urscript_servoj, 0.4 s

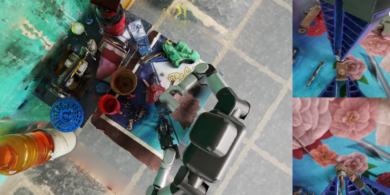R joints -49 -39 58 -113 -54 83 82, 283 -39 26, 2 14 -99, -99 12 -1, 12. L joints -19 48 -80 -111 -67 31 -7, 257 -9 11, 61 -70 -37, -76 -66 0, 15. Camera 328 72 1501, 6 -10 -99, -85 -52 0
servoj([-0.8571, -0.6780, 1.0050, -1.9685, -0.9384, 1.4485, 1.4235]) # right
rq_move(225) # right
servoj([-0.3238, 0.8361, -1.3959, -1.9415, -1.1664, 0.5486, -0.1266]) # left
rq_move(219) # left

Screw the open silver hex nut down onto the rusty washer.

servoj([-0.7643, -0.6275, 0.9486, -2.0308, -0.7944, 1.5384, 1.7388]) # right
rq_move(255) # right
rq_move(255) # left
